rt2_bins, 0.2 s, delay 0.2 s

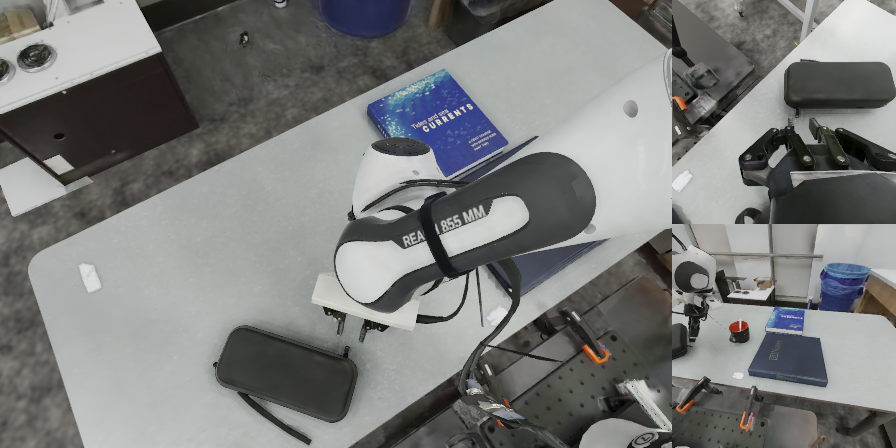R 386 240 70, -34 38 -86, 75 67 -1, 29. Camera 314 316 768, 33 -20 -92, -52 -85 0

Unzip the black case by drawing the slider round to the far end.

0 127 130 124 128 128 128 166
